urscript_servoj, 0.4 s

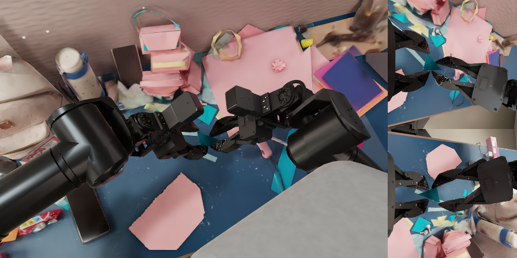R joints -9 -27 26 -127 27 58 75, 380 -68 134, 17 59 -79, 96 -27 0, 23. L joints -65 41 -81 -113 52 51 -18, 392 -37 138, 7 -61 -79, -99 -12 0, 46. Camera 151 58 873, 34 -11 -93, -31 -95 0
servoj([-0.1549, -0.4760, 0.4526, -2.2192, 0.4711, 1.0140, 1.3176]) # right
rq_move(191) # right
servoj([-1.1305, 0.7156, -1.4066, -1.9740, 0.8993, 0.8867, -0.3126]) # left
rq_move(128) # left

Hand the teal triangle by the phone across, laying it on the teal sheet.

rq_move(209) # right
rq_move(87) # left
